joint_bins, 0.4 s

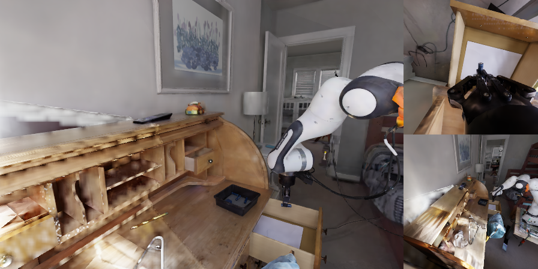R joints 9 41 -27 -112 28 149 -66, 578 -199 -3, 2 -6 -100, -51 86 -6, 14. Camera 167 679 543, 75 -63 -21, -64 -76 -1

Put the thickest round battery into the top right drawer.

114 149 143 142 134 134 118 0
